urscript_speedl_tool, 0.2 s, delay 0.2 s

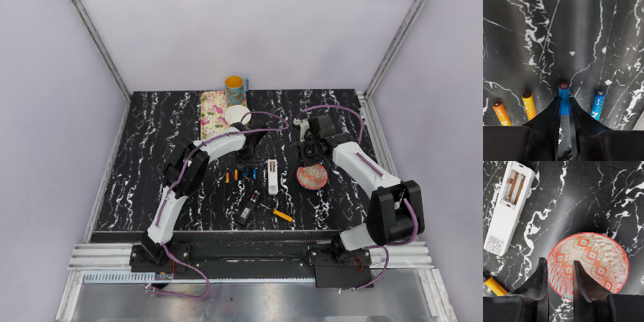R 211 842 484, -24 87 44, 92 5 40, 25. L 2 939 511, 0 98 21, 100 0 0, 9. Camera 958, -1 86 50, 100 1 0

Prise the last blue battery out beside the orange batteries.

speedl(in_tool([0.000, 0.000, 0.000, 0.00, 0.00, 0.00]), a=5) # right
rq_move(189) # right
speedl(in_tool([0.004, -0.004, -0.002, 0.00, 0.00, 0.00]), a=5) # left
rq_move(193) # left
